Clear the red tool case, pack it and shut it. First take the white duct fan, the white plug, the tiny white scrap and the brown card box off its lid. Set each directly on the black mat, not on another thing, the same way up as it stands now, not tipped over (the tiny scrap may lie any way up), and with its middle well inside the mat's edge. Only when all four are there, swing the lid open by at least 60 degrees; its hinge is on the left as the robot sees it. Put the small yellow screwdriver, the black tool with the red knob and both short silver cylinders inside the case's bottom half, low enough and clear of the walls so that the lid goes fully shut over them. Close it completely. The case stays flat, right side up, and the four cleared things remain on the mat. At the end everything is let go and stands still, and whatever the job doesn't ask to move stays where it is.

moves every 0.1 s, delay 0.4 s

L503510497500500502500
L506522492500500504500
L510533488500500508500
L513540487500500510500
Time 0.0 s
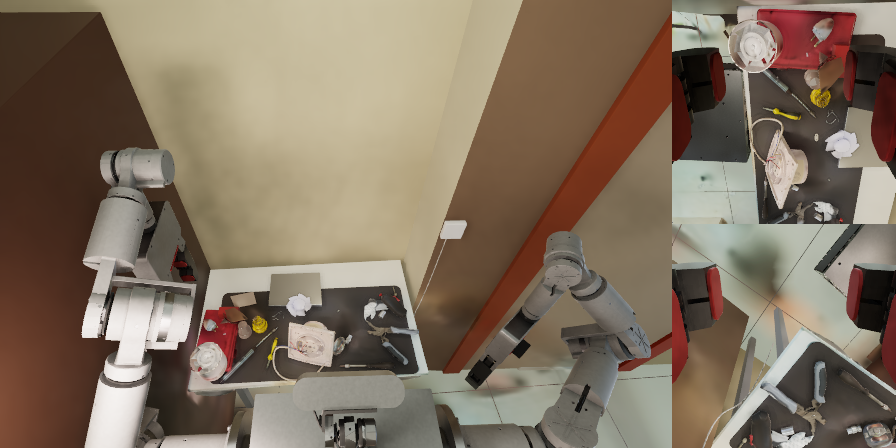C549 R615767343496600494423493436106e670698333 L401726376500600499498501600106e419631313

L514543486500500510500e512497480
L511541486500500510500
L511539487500501510500
L511540486500500510500
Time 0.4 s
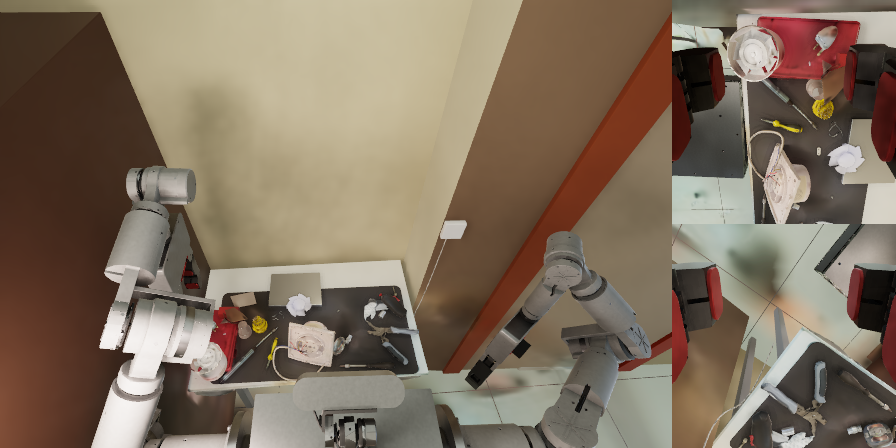C549 R615768343496600494423493436106e670698333 L404735373491600499498500600106e427630308

L512541486500500509500
L511540487500501509500
L511540487500501510500
L512540486500501510500
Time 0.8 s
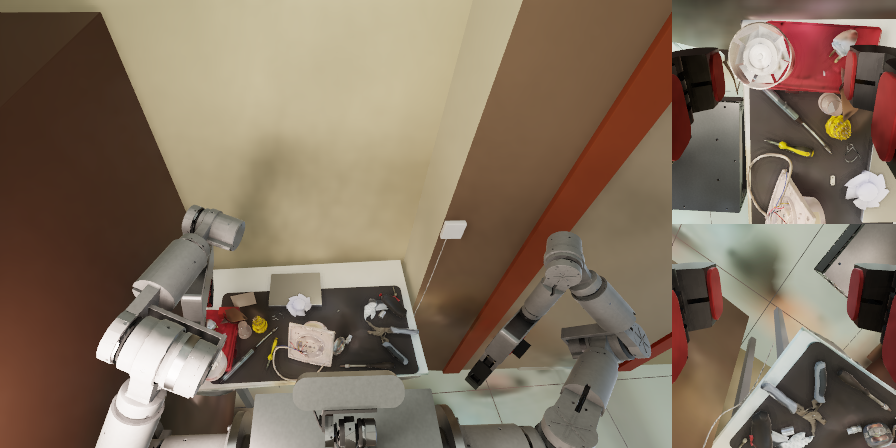C549 R615768343496600494423493436106e670698333 L409752368477597499496500600106e431630303

L509531488499501507500
L506522492499500504500e497512521
L503512495
L502504497
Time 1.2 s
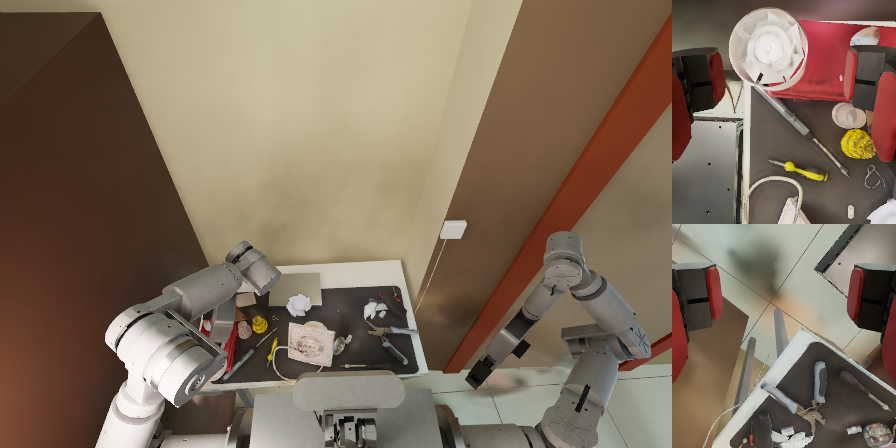C549 R615768343496600494423493436106e670698333 L414768363463593500496499600106e432633307

L501502497
L501502497
L501502498
L501502498
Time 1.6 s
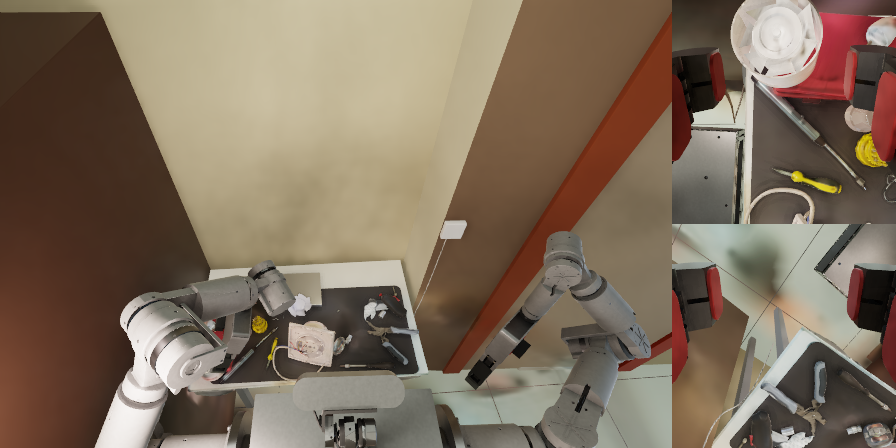C549 R615768343496600494423493436106e670698333 L416776361458591499496499600106e432637313

L501501498
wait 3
L500509498
L501518496
L501527497
L500531499e498513520
L497528500e496513519
L494524500
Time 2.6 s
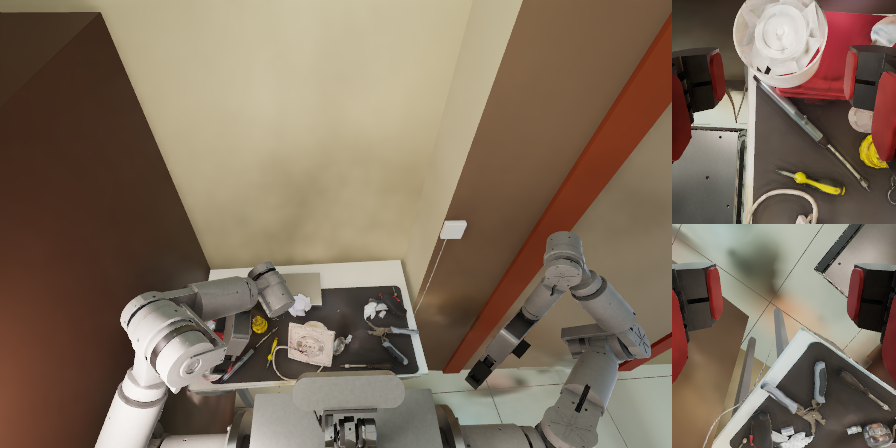C549 R615768343496600494423493436106e670698333 L416778360458591499496499600106e432638315

L491517500
L489511499
L490506499
L493503499e489501506
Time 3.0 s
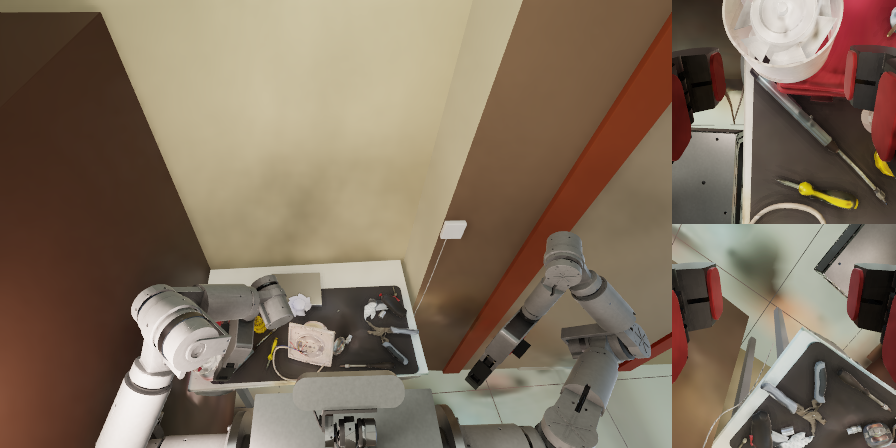C549 R615768343496600494423493436106e670698333 L416790359458591499496499600106e431642320

L497501500e491501505
hold
hold
hold
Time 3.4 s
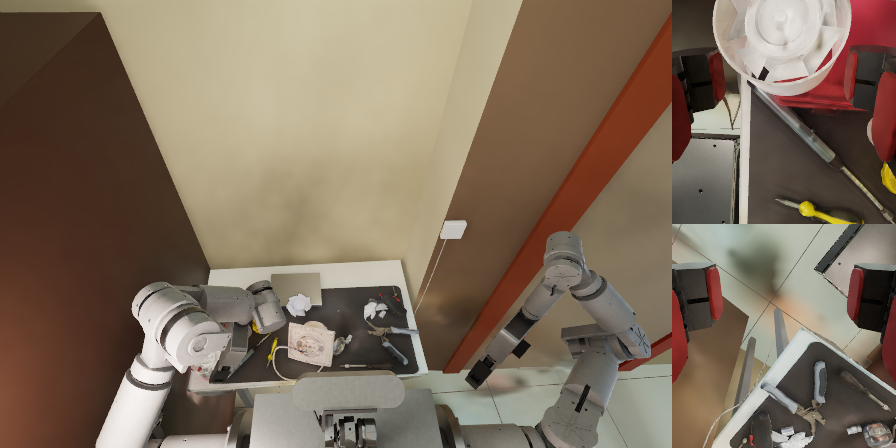C549 R615768343496600494423493436106e670698333 L412794359458591499496499600106e430643322

hold
L500500500500500500474
L500500500500500501474
L500500500500500500494
L499500500500500500508
L500500500500500500510
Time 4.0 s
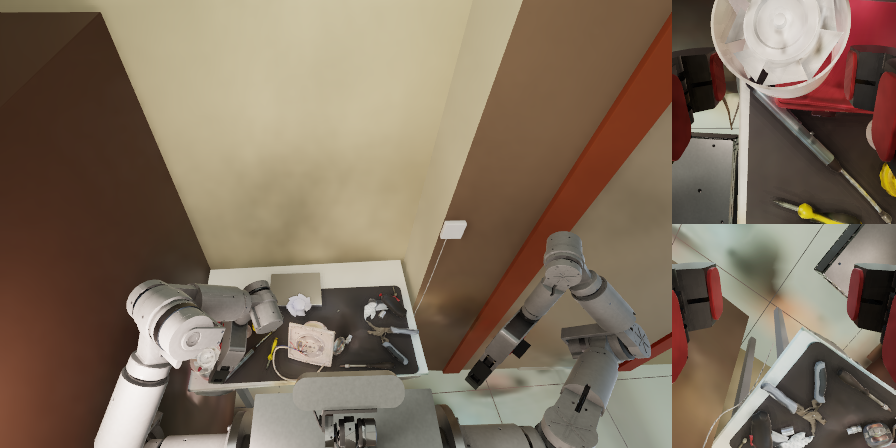C549 R615768343496600494423493436106e670698333 L411794359458591499496499600101e428643323

L500500500500500500506
L500500500500500500507
L500500500500500500507
L500500500500500500507
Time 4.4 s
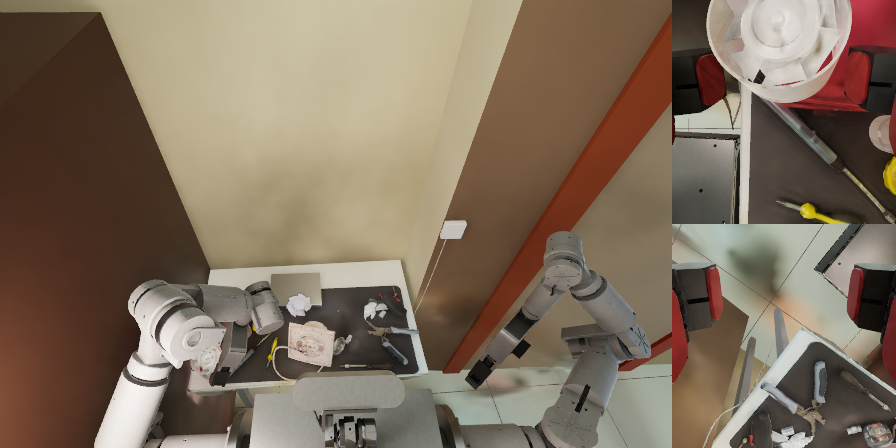C549 R615768343496600494423493436106e670698333 L412794359458591499496500600083e428643323

L500500500500500500507
L500500500500500500507
L500494500500500500507
L501487500500500500507
L502479500500500500507
L502475501500500500507
L501479501501500500507
L501485500501500500507
L501492501500500500507e494499500
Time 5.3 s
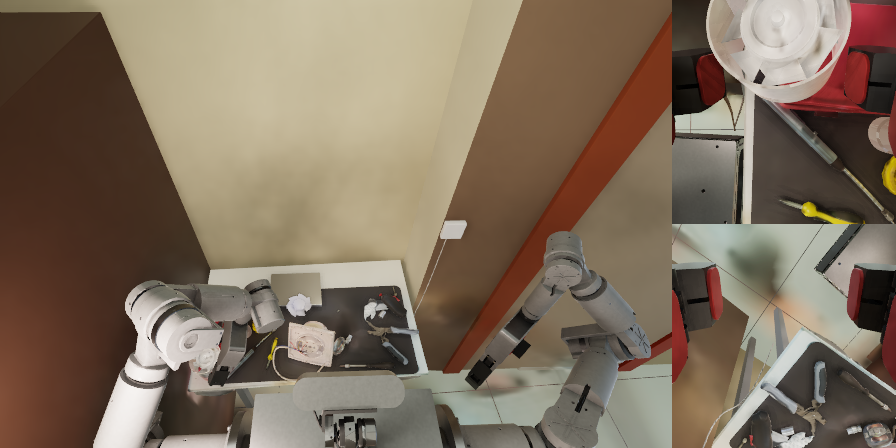C549 R615768343496600494423493436106e670698333 L411791358458591498496500600083e428642322

L500498500500500500507e495501504
L500500501500500500507
L500500501500500500507
L500500500500500500507
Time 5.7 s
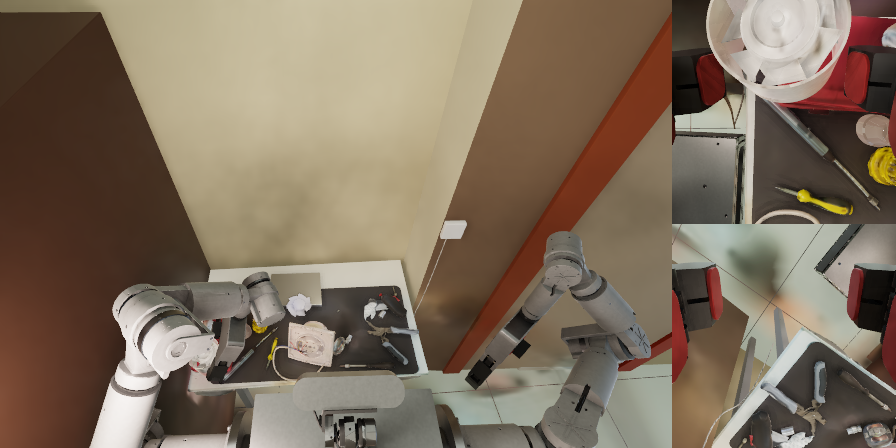C549 R615768343496600494423493436106e670698333 L412783359458591499496499600083e426639318

L500500500500500500507
L500500500500500500507
L500500500500500500507
L507488505500500500507
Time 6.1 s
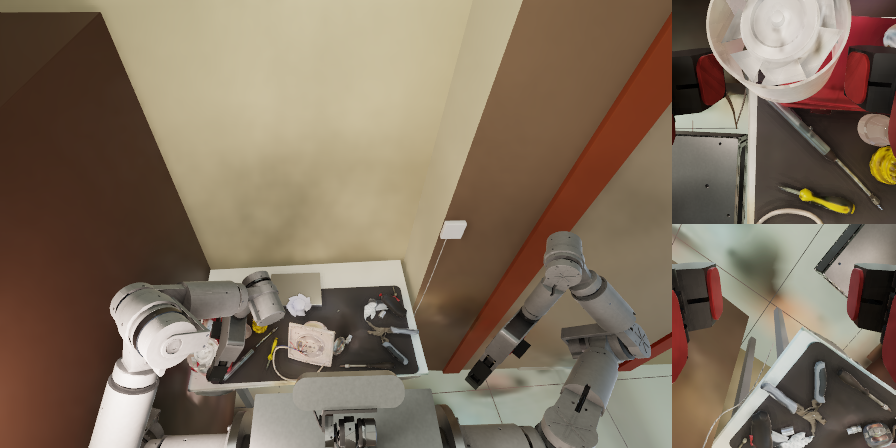C549 R615768343496600494423493436106e670698333 L412783358458591499496500600083e425639319

L514476510500500500507
L524474525498512497507
L531476537496524495507
L534484547495531493507
L533491550494534492507e475515524
L535495549494536491507e475520528
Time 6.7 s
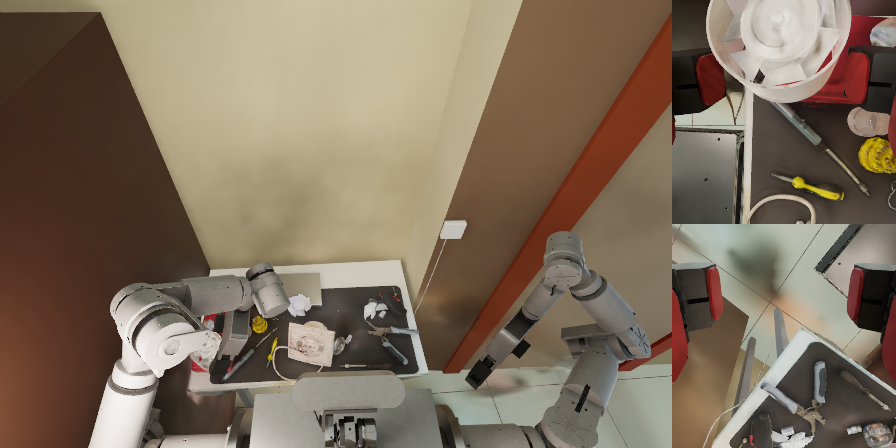C549 R615768343496600494423493436106e670698333 L416777362459591499500500600083e424639320

L536496549494536491507
L541498544495536492507
L545500540497537493507
L550501533502538496507
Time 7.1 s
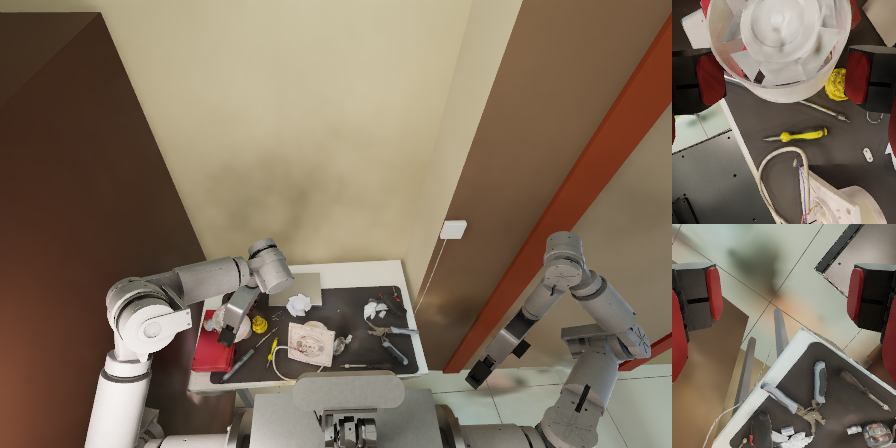C549 R615768343496600494423493436106e670698333 L430771382471595509545505589083e418643325

L553503529506538498507
L557504524507538498507
L558505520507537498507
L559505517507536498507
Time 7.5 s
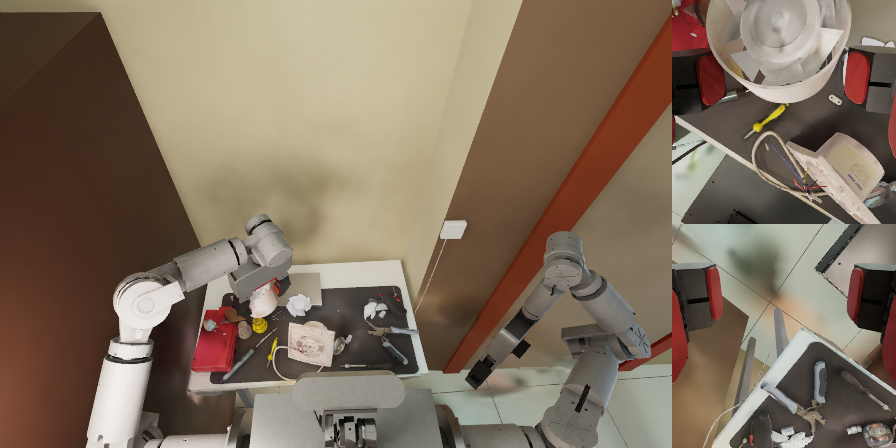C549 R615768343496600494423493436106e670698333 L447770400488598515585502552083e415651334

L560505516508536497507
L560506516508536497507
L560505516507536498507
L556514516507535498507
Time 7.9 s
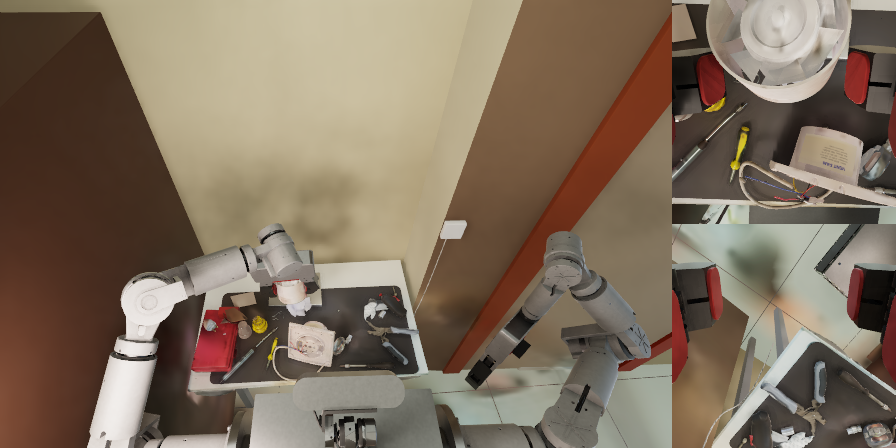C549 R615768343496600494423493436106e670698333 L471772410503596527600498499083e417655336

L552523514507535497507
L532541508504520498507e512529511
L514555504501504500507e515524507
L505548500499500500507
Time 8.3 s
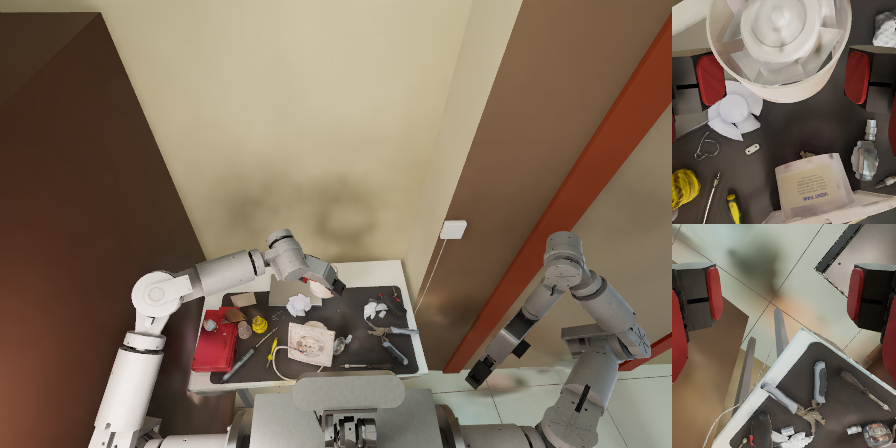C549 R615768343496600494423493436106e670698333 L495775418521592532585498447083e419662340

L503535500500501500507
L502525500500500500507
L502519500500500499507
L502513499500500499507
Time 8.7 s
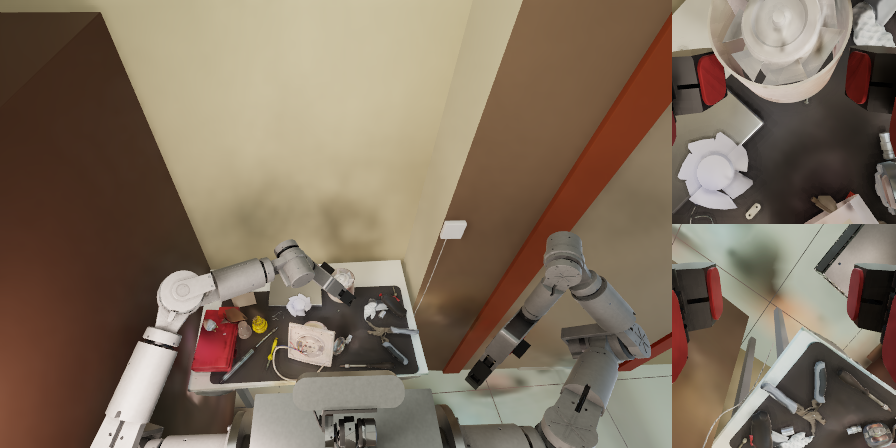C549 R615768343496600494423493436106e670698333 L506792421530591530570501428083e423673345

L502509500500500500507
L501504500500500500507
L502500500500500500507
L501499500500500500507
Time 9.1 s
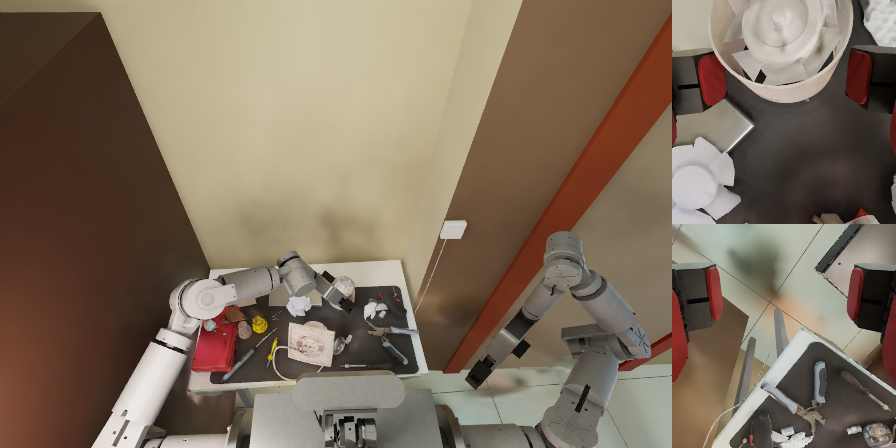C549 R615768343496600494423493436106e670698333 L507803421530591529570500428083e428675344

L500500500500500500507
L500500500500500500507
L501499500500500499507
L501500500500500500507
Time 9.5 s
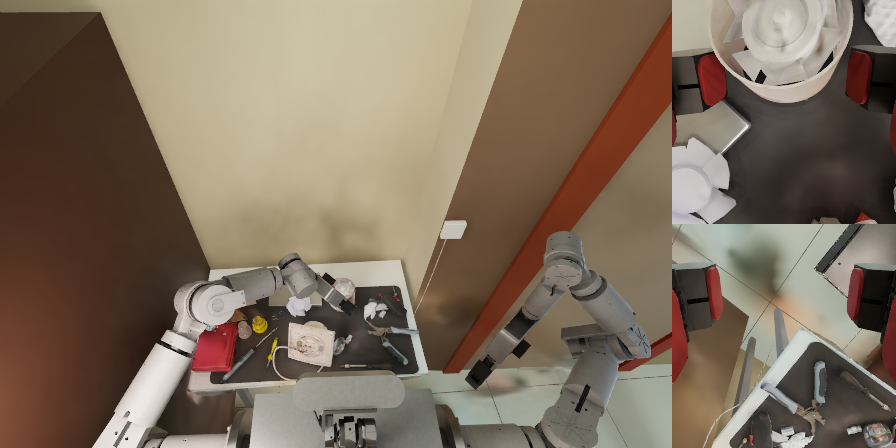C549 R615768343496600494423493436106e670698333 L507804421530591529570500428083e431674343

L500500501500500500507
L499500501500500500507
L501500499500500500507
L500500500500500500507
L500500501500500500507
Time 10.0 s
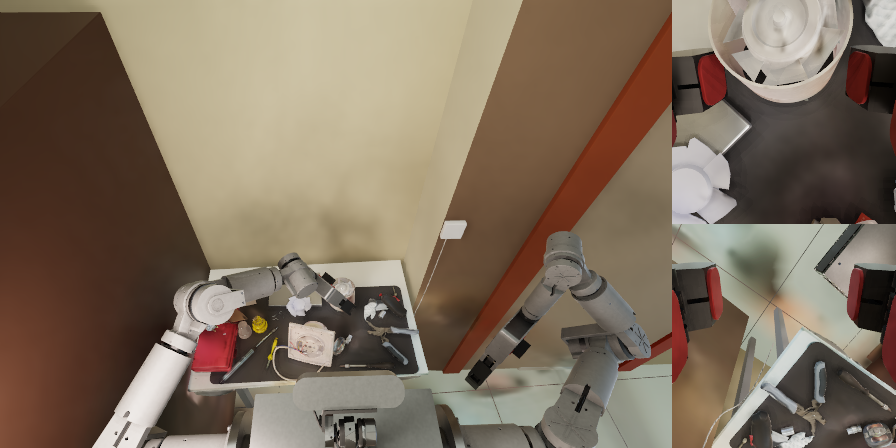C549 R615768343496600494423493436106e670698333 L507804421530591529570500428083e431674343

L500500500500500500507
L500500500500500500507
L500500500500500500507
L500500500500500500507
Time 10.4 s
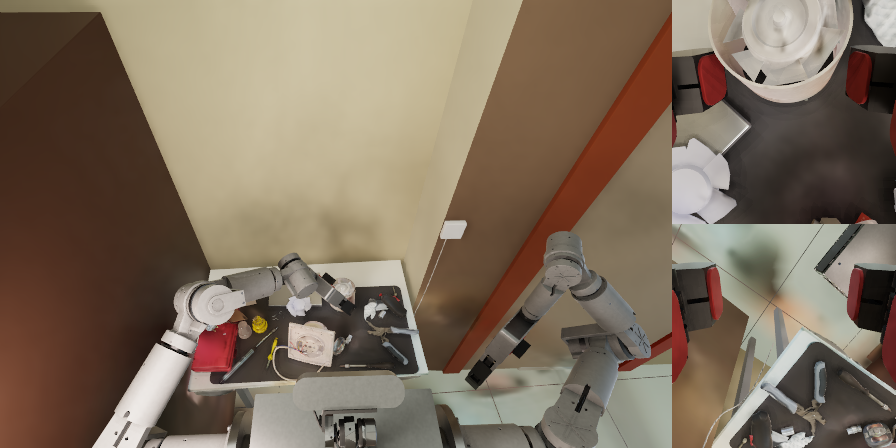C549 R615768343496600494423493436106e670698333 L507804421530591529569500428083e431674343

L500500500500500500507
L500498501501500499507
L500496502502500498507
L501497504503500497507
L501499505503500497507
L501502504502500498507
